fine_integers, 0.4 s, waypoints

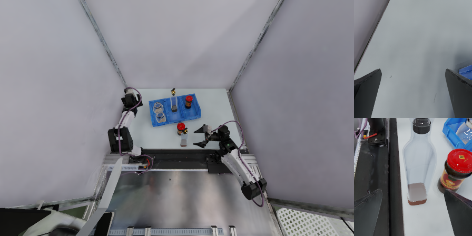R 112 -107 193, 12 98 -14, 99 -12 2, 87. L 427 396 193, 83 31 -46, 35 -94 -1, 87. Camera -196 20 977, 52 1 -86, 1 -100 0
11217,-10656,19261,-14000,-12625,-12304,8690,42744,39641,19316,-24933,-4451,-15109,8710

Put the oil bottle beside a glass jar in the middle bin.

13205,-3152,16508,-14164,-12370,-12421,8748,42760,39625,19329,-24936,-4450,-15111,8760
